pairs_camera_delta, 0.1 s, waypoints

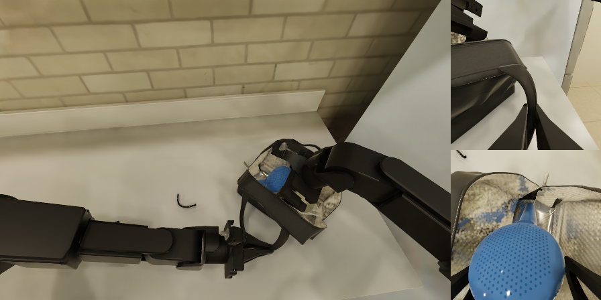R 152 84 508, -35 34 87, 52 -71 48, 87. L 91 217 444, 99 8 14, 2 78 -63, 8. Base. Camera 569, 0 -63 -78

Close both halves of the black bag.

R: position x=+0 y=-1 z=-2 grip=+1 | L: position x=+0 y=+0 z=+0 rotation rx=+0.1 ry=-0.2 rz=-0.2 grip=-8 | base forward=+0 left=+0 turn_left=+0.0
